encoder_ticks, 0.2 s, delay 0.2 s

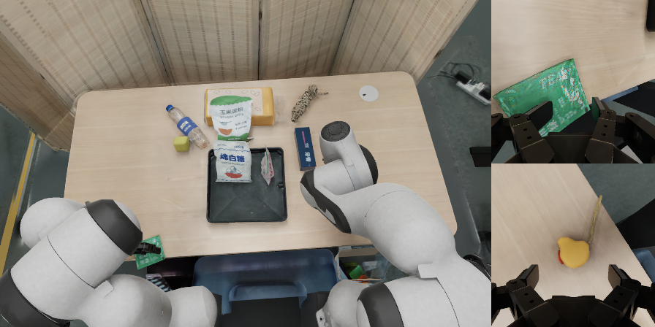R joints -24 -12 33 -153 -13 130 88, 363 -255 158, -15 -30 -94, -89 45 0, 85. L joints 15 7 30 -163 -39 138 39, 198 381 28, 0 -53 -85, -3 -85 53, 50. Camera 34 48 1194, 38 1 -93, 0 -100 -1
1770,1911,2420,308,1896,3532,3054,85,2217,2130,2387,189,1599,3617,2491,50

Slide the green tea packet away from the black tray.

1773,1901,2418,300,1901,3534,3051,85,2217,2132,2385,189,1602,3616,2489,50
